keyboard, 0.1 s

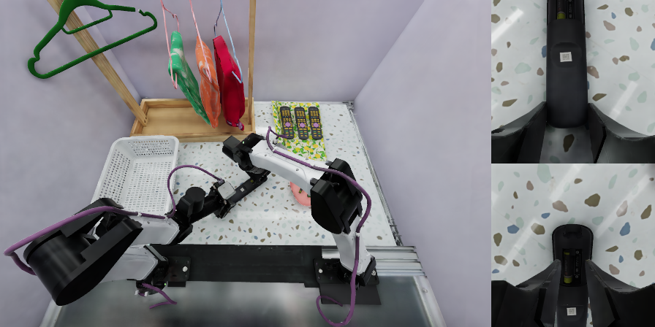R 59 652 299, 40 86 32, 63 -1 -78, 26. L -56 685 210, 72 45 53, 60 -1 -80, 47. Camera 703, 0 88 47, 100 0 0

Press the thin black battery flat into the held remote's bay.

L> x46
